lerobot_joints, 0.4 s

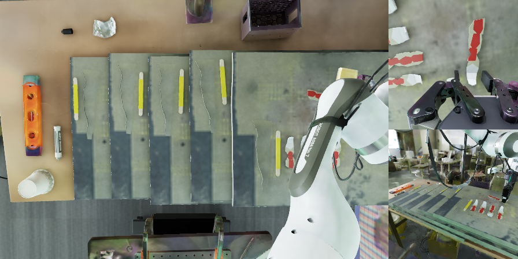R joints -16 48 -24 -72 21 115 59, 630 -399 125, -1 3 -100, 98 -19 -2, 46. Camera 614 9 1046, -6 -1 -100, 2 -100 1
{"j1.pos": -16.3, "j2.pos": 48.3, "j3.pos": -24.2, "j4.pos": -71.5, "j5.pos": 20.7, "j6.pos": 115.3, "j7.pos": 58.9, "grip.pos": 52}

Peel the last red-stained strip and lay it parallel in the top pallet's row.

{"j1.pos": -15.9, "j2.pos": 49.1, "j3.pos": -25.0, "j4.pos": -70.9, "j5.pos": 20.7, "j6.pos": 116.3, "j7.pos": 60.6, "grip.pos": 52}
